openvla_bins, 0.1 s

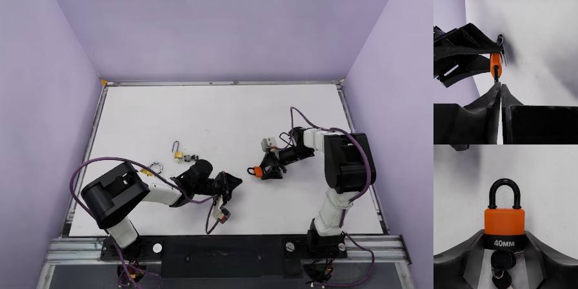R 173 102 997, -86 38 34, -9 -78 62, 46. L 78 136 938, 91 19 37, -40 63 67, 0. Camera 953, -2 -51 -86

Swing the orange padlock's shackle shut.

125 132 128 130 142 131 4 128 129 125 128 122 124 0
